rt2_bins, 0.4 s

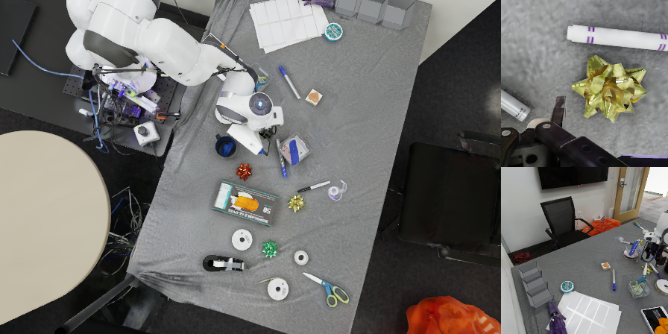R 526 -78 68, -3 0 -100, -92 38 3, 88. Camera 601 -371 1312, -4 12 -99, 96 30 0

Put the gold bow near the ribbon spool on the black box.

0 128 128 110 127 128 127 1
